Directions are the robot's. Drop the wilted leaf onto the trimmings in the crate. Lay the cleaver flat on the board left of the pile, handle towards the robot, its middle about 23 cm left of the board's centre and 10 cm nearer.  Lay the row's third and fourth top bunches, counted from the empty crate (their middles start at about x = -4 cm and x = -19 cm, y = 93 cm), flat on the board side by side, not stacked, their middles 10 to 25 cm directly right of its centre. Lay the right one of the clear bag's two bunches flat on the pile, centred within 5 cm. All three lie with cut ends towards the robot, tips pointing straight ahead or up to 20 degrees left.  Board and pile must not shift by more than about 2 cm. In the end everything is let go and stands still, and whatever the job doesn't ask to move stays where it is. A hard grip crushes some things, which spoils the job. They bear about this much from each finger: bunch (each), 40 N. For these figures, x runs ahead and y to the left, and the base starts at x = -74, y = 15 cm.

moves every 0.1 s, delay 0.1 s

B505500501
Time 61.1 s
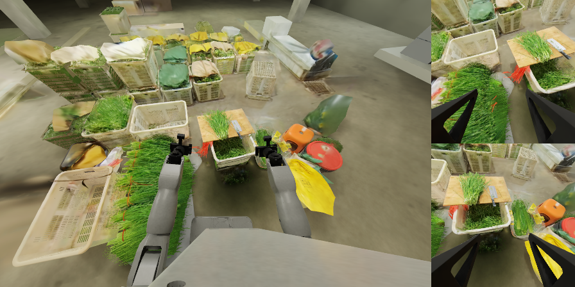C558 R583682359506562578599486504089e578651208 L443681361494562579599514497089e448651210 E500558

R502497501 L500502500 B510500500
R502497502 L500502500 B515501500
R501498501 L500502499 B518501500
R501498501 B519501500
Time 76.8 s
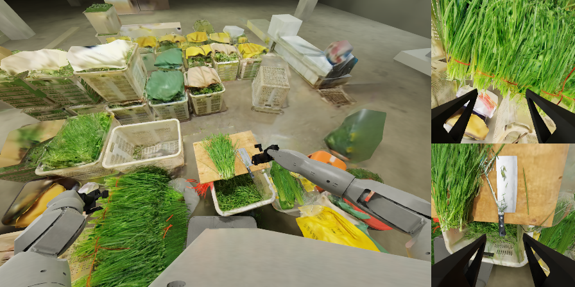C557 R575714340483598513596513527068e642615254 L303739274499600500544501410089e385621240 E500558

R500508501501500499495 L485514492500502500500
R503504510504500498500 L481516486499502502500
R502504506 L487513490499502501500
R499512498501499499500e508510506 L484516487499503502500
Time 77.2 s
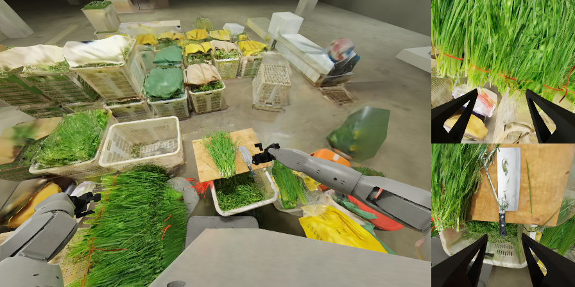C557 R575705344485598515595510528063e646609258 L297732272498600501542501409089e383618240 E500558

R499510498e509506508 L487513490499502500500
R501509502502500498500 L483515486499502502500
R502502510503501498500 L486513491499502501500
R499508503502500499494 L483515486499503502500
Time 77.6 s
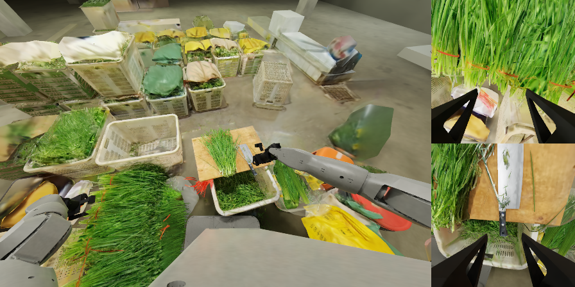C558 R575698340487598515596508528063e649602258 L293726266497600500539501408089e381613236 E500558

R498509498501499500494e508510505 L486512490499502500500
R500513496501499498500e507510507 L483515485499502502500
R502506503 L487513491499502501500
R500504508503500499500 L487514489e495522499
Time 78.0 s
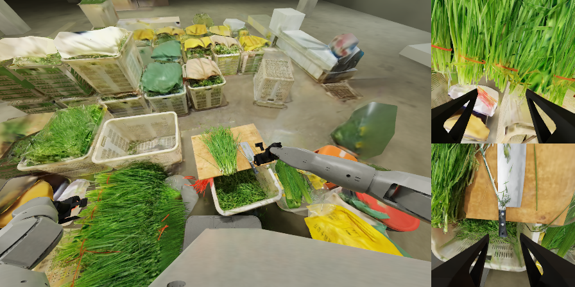C558 R577693337489598515595506529057e653597258 L289721262495600499536501407089e380611233 E500558

R499510502502500498500 L485514489499502501500e495523500
R498517496501500498495 L497513495500506502500
R497518495501499498495e500504507 L511510494498509504500
R498514496e499496509 L518505494497511505500e466468426
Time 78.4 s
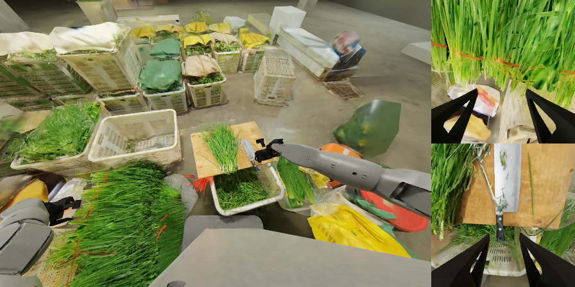C557 R576689337492598517595503530052e653593260 L286716259494600499533501405089e377606227 E500558

R499503502 L519500496497511505500e468463436
R497494511503501500500 L523498495497513505500e468456442
R499498506 L527500492496513505500e471457452
R499504500 L530504490496512504500e476461462
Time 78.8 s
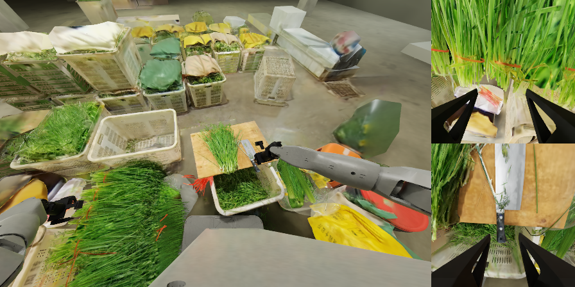C557 R575688338492598518595502530052e653591262 L288714261488599500524503403089e372599215 E500558

R499504499501500499500 L527505489496510503500e483469472
R499504499 L521504490497508502500e487477481
R499505498e500498504 L513502492498506502500
R499505498e500498504 L506500496499505503500
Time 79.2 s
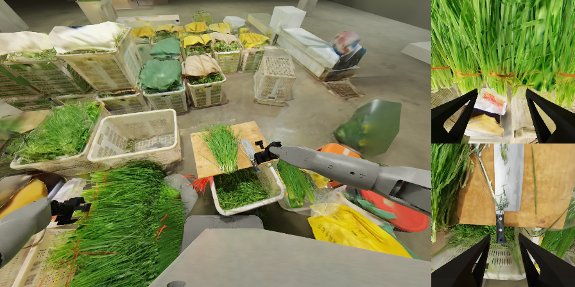C557 R575690337493598519595501530052e653591262 L298716259486599498513500401089e367591207 E500558

R499503499 L504499498499504503500
R498499505 L504499498499504503500
R499500504 L504501499
R499501502 L501501497
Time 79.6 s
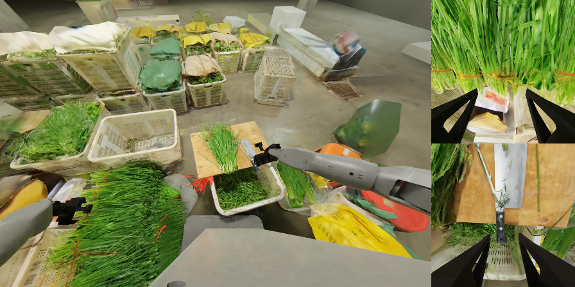C557 R575691336494598518595500530052e653591263 L299715260483599499509501400089e365587205 E500558

L499501498
L498501498
L498500498
L498501499
L498500499
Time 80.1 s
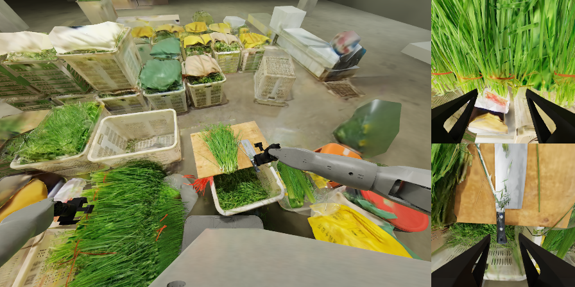C557 R575691336494598518595500530052e653591263 L300716260483599499508500400089e365587205 E500558

hold
hold
R496508504499500499500
R492515507
R488522509498501499500
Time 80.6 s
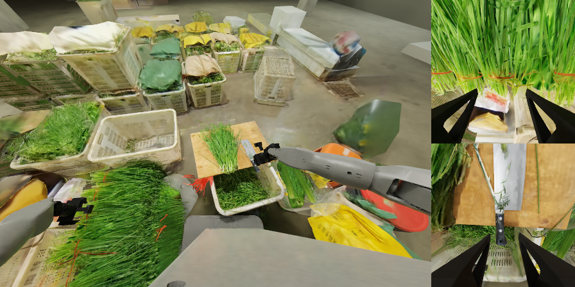C557 R575693339495598518596500529052e651593265 L299715260483599499508500400089e365587205 E500558

R487526507
R492525503
R496524497
R499521495
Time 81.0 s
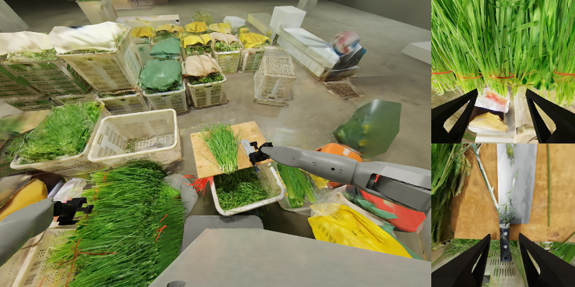C557 R570701342494598517596501529052e645597269 L299715260483598499508500400089e365587205 E500558

R502519497
R501512497499500499460
R500507496499500500460
R498503497499500500462
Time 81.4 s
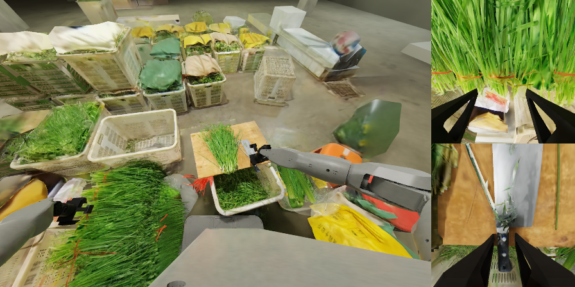C557 R571705342495598517596500529029e644599269 L299715260483598499508500400089e365587205 E500558

R500503497499500500472
R500503497499500500472
R500503497499500500472
R500496497500500500490
R500489498501500500490
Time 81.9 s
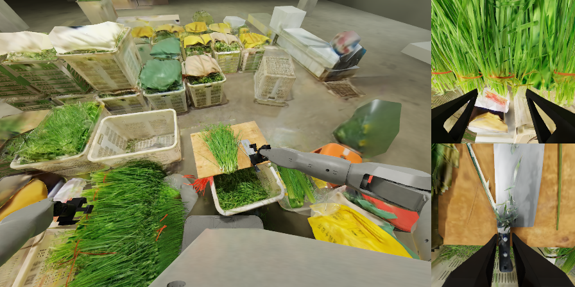C557 R571705342495598517596499529028e645598268 L299715260483598499508500400089e365587205 E500558

R500480498502500501490
R501472501504500501490
R502471506505500501490
R502473510505501501490
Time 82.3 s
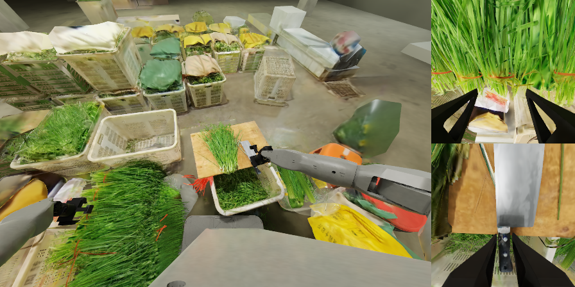C557 R571699338494598517596500529028e647596266 L299715260483598499508500400089e365587205 E500558

R501483509503501501490
R500491506
R500495505
R499496505
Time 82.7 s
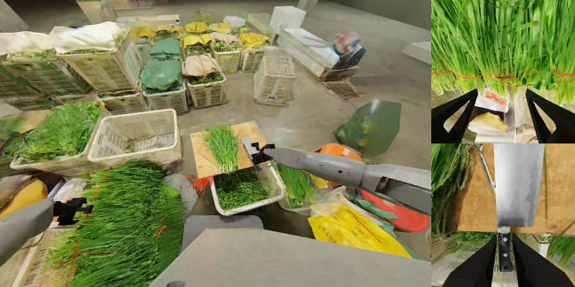C557 R571695339494598519596500529028e649594266 L299715260483598499508500400089e365587205 E500558

R499496505
R499496505
R499497504
R500498502
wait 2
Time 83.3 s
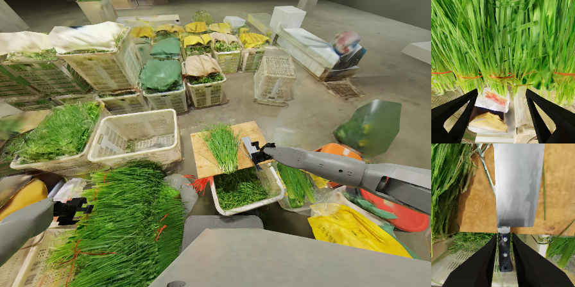C557 R571694340494598520596500529028e649594266 L299715260483598499508500400089e365587205 E500558

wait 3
R493497497500499501490
R487494494500498502490
R477488491501497503490
R472485490501496504490
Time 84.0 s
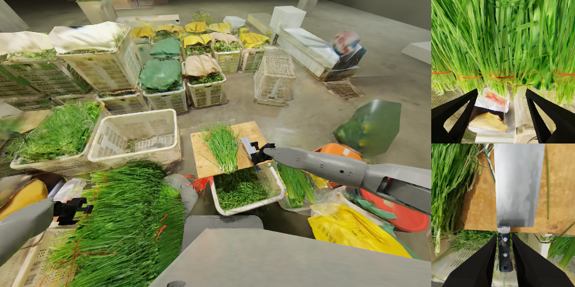C557 R567692338491598520595502531028e649594266 L299715260483598499508500400089e365587205 E500558

R468484489501496504490
R468484490501496504490
R467486491501496504490
R464487491500496504490
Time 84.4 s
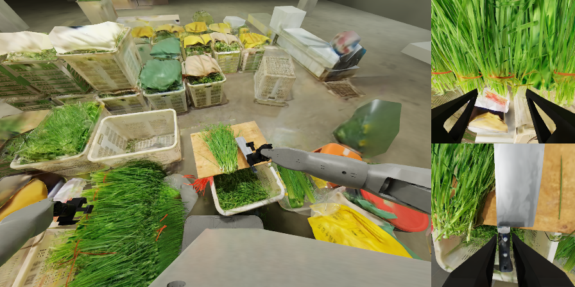C557 R556685334485597520593507535028e648594267 L299715260483598499508500400089e365587205 E500558

R463489492500497503490
R462491494500497503490
R461493496500496503490
R460494496500496503490
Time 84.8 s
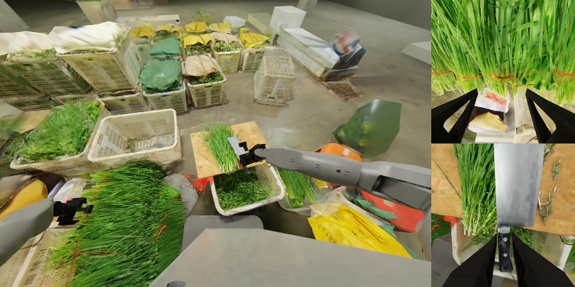C557 R543682331481596519592510539028e643597271 L299715260483598499508500400089e365587205 E500558

R460496497500497503490
R460498498500497503490
R460500499500497502490
R461500500499498502490e475506520
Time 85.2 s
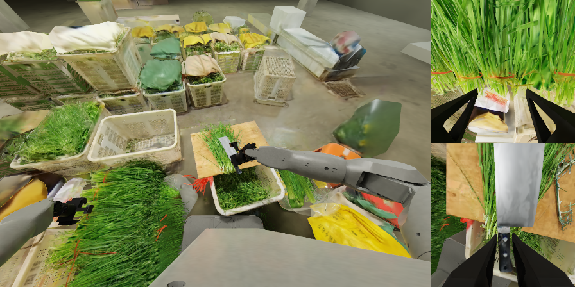C557 R528680330477596518589513543028e636600277 L299715260483598499508500400089e365587205 E500558

R461500500499498502490e474505520
R462499502500497501490
R461499502500497502490
R460500499499498502490
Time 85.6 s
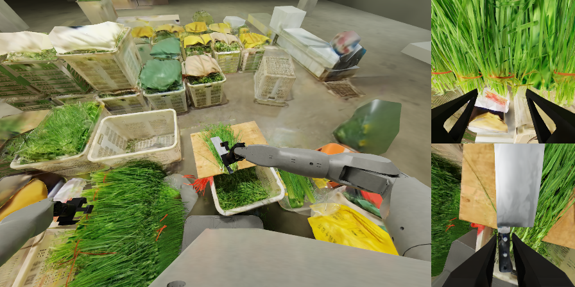C557 R515680330476595517588515545028e626603283 L299715260483598499508500400089e365587205 E500558

R461500498499498502490
R460500499500497502490
R461500499500497502490e470504516
R461501499499498502490e469503516
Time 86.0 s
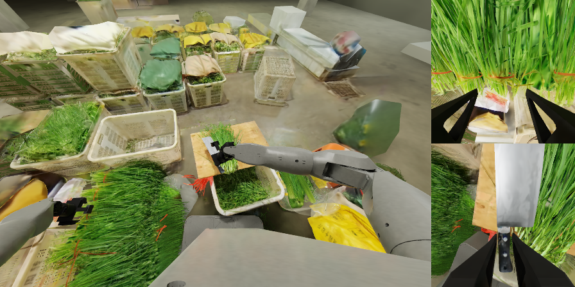C557 R501680330473595516587517547028e615605288 L299715260483598499508500400089e365587205 E500558

R461502500
R461504502
R465514500500501497490
R469522500499504495490
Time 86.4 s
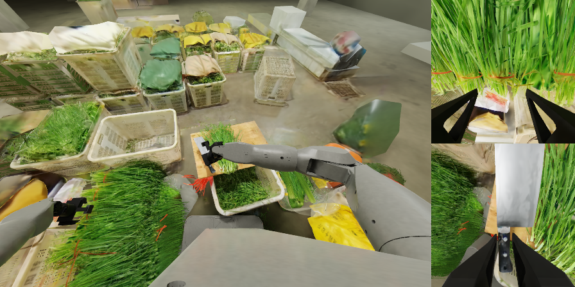C557 R487681331473595516587517547028e603608292 L299715260483598499508500400089e365587205 E500558

R476531498499506494490
R483535497499507493490
R491526495499505495490
R492522495498504496490
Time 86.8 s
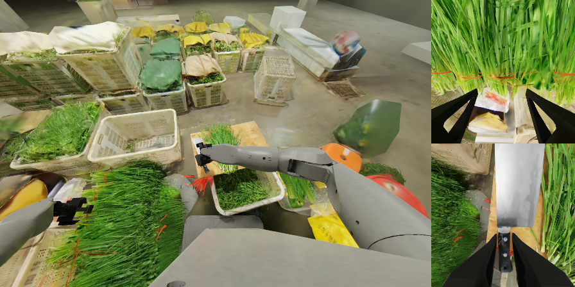C557 R481692332484597518592508538028e591612292 L299715260483598499508500400089e365587205 E500558

R492521497499504496490
R495521503500505495490
R494516498500503497490
R494511498500501497490
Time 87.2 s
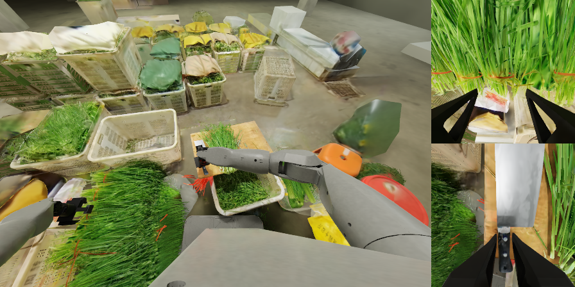C557 R480699332490598517595504532028e585614292 L299715260483598499508500400089e365587205 E500558

R495508501500501498490
R496506504500501498490
R498506503
R499508500500501498490
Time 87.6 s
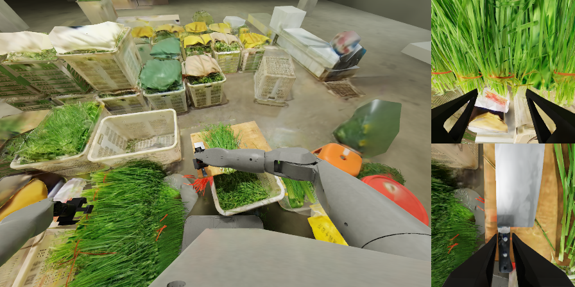C557 R479701332493598517595502531028e581612294 L299715260483598499508500400089e365587205 E500558

R499509499
R498509499500500498490
R498507499
R499505498500500499522
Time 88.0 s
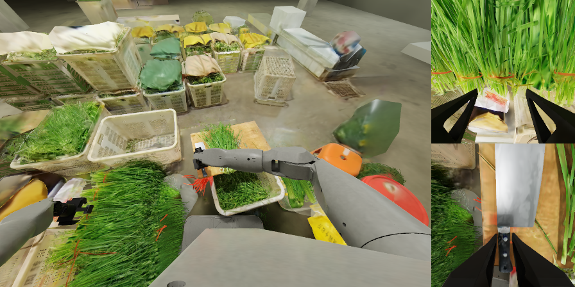C557 R479703333495598518596500530028e579612294 L299715260483598499508500400089e365587205 E500558

R499505497500500500522
R499504498499500500520
R500505497
R501505497
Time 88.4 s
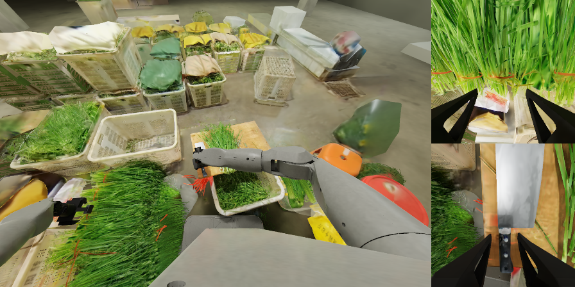C557 R478703333494598518596500529049e579612294 L299715260483598499508500400089e365587205 E500558

R501505497
R501504497
R500503498
hold
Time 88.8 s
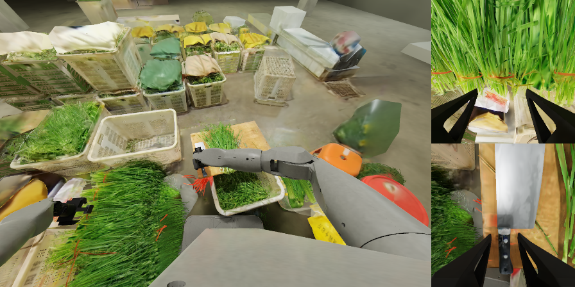C557 R479703333495598518596500529049e580612294 L299715260483598499508500400089e365587205 E500558

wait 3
R500492500501498502500 L506506501
R500484500501497504500 L512510502
R504474498501495507500e527503495 L521516502
R510468501501493508500e536502493 L528521504
R515468499500493509500 L532525503
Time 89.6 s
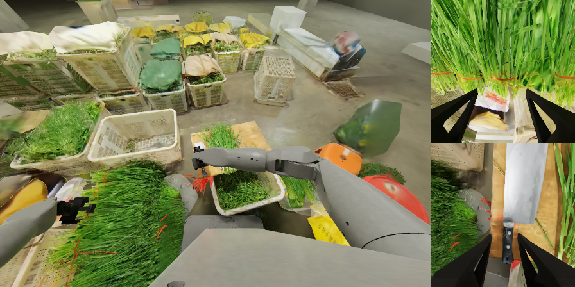C557 R477692334484597519593508536049e586611294 L303718261481598499509501400089e366588204 E500558

R519473494500492508500 L533526502
R523474498500494508500 L531525505
R528475504501496506500e541491493 L528524505
R536483511501499503500e537494491 L522529506
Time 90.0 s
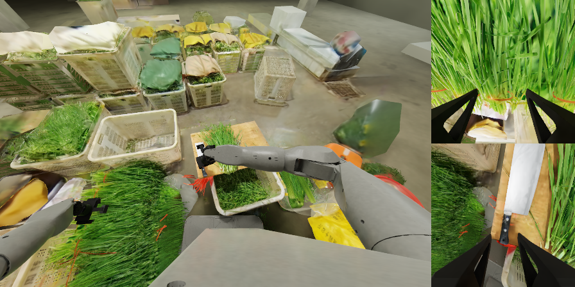C557 R484683330472595515587519545049e601608292 L314728260481598498509500400089e369594204 E500558

R539494509 L517532506
R539502507499501500495 L513536507
R538502506499502499495 L508536506
R538501508500502499495 L505531506
